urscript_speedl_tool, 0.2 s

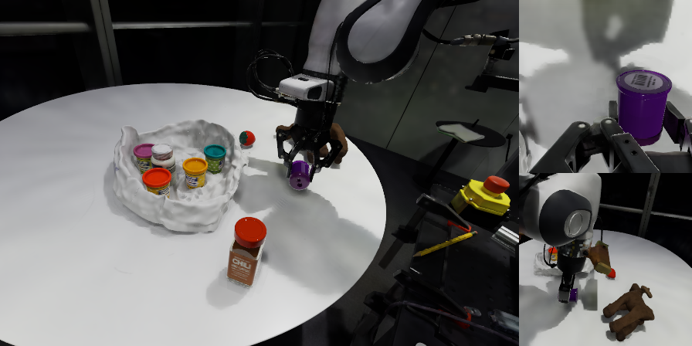R 137 321 455, -2 99 -17, 99 0 -15, 42. Camera 366, 8 58 81, 99 -14 0

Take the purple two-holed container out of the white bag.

speedl(in_tool([-0.001, -0.002, 0.000, 0.00, 0.00, 0.00]), a=5)
rq_move(248)
